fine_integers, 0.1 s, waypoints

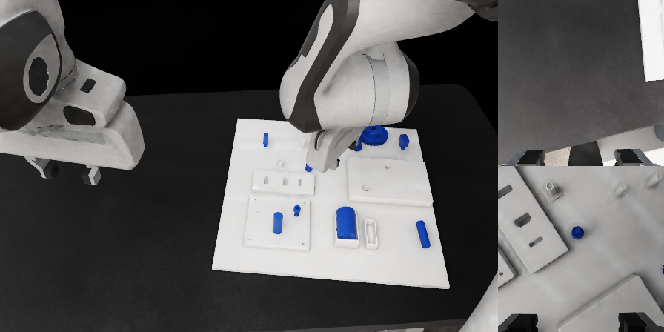R 506 -217 92, 2 -2 -100, 73 -68 3, 49. L 332 191 257, 0 0 -100, -26 -97 0, 43. Camera -121 3 710, 70 -6 -71, -8 -100 0
50570,-21731,9163,28560,12457,178,4936,33230,19130,25709,-31122,4145,28,4253

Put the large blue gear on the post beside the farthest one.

53116,-23619,9070,30372,8025,8,4946,33240,19078,25697,-31171,4080,-3,4326
